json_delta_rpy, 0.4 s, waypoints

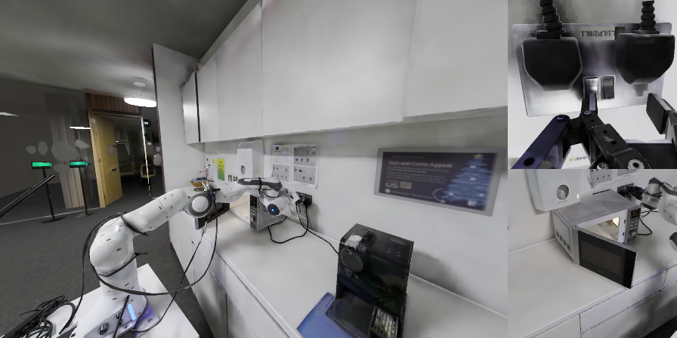R 920 -355 236, 100 0 0, 0 100 1, 53. Camera -68 -763 562, 76 63 -14, 64 -77 -1

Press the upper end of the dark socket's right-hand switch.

{"arm": {"position": {"x": -29.0, "y": 5.4, "z": -0.1}, "grip": 0.61}}
